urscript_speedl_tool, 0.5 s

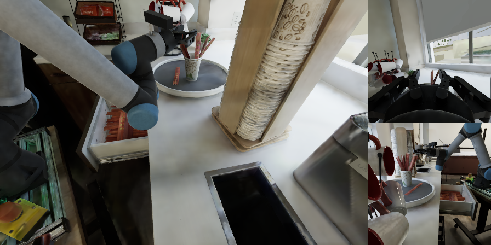R 13 127 640, 61 -10 78, 79 11 -60, 53. Camera 403, 2 68 73, 100 -2 0

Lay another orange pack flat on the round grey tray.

speedl(in_tool([-0.109, 0.016, 0.140, -0.09, -0.01, 0.03]), a=5)
rq_move(94)
